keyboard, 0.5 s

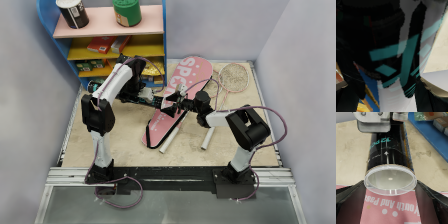R -19 794 488, -96 3 27, 27 3 96, 66. L -215 799 538, -12 99 1, -25 -2 -97, 66. Camera 954, 0 87 49, 100 0 0

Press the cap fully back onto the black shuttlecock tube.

R> d13 f2 s3 x40 L> a1 w1 x41
